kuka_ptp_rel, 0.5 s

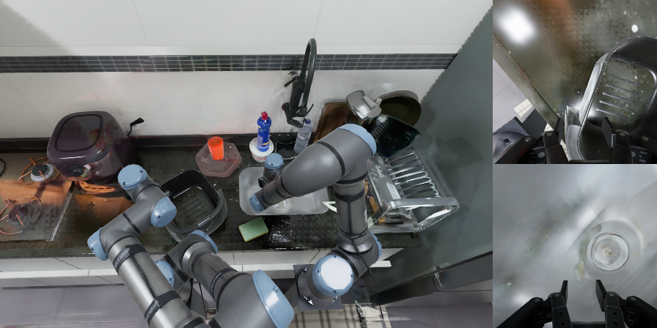R joints -56 -121 -129 -21 90 82, 453 -136 -99, 0 0 -100, -74 -67 0, 43. L joints -47 -47 -142 -80 87 -11, 246 308 151, 4 -3 -100, 81 -59 5, 58. Camera -158 13 1083, 56 -3 -83, -3 -100 1

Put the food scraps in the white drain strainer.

R: PTP_REL {A1 -0.55, A2 -7.49, A3 0.93, A4 6.63, A5 0.00, A6 -0.58}
L: PTP_REL {A1 0.29, A2 0.49, A3 -6.19, A4 5.63, A5 0.01, A6 -0.05}
L: GRIP(45.5)
